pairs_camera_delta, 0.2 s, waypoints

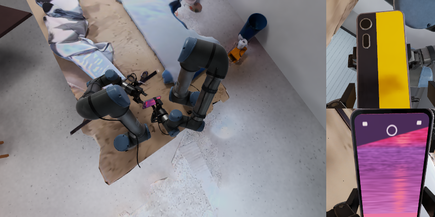R -76 -54 1037, -50 -69 52, 23 -69 -69, 79. L -133 -66 1011, 84 52 -14, 27 -63 -73, 87. Camera 1163, 0 -15 -99

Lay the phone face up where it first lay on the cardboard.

R: position x=+11 y=+7 z=+11 rotation rx=-4.6 ry=+3.1 rz=+0.1 grip=-41 | L: position x=-11 y=-9 z=+5 rotation rx=+0.1 ry=+0.0 rz=-0.1 grip=+1
